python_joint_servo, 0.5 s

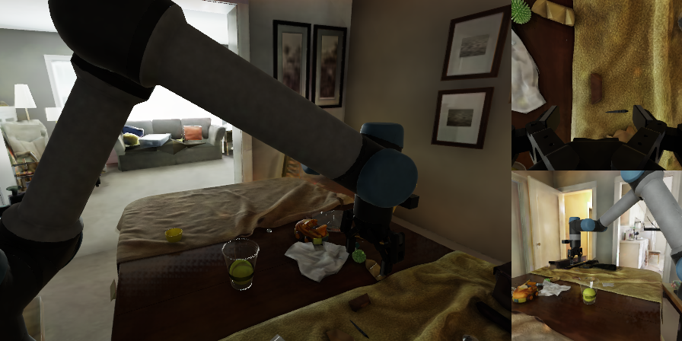R joints -213 -58 88 -120 -90 -18, 630 -250 134, 0 0 -100, -26 -97 0, 85. Camera 126 -455 478, 63 73 -26, 76 -65 -1
arm.servo_j([-3.717, -1.014, 1.538, -2.097, -1.572, -0.314])
arm.gripper.move(0.085)

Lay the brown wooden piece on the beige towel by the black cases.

finish()
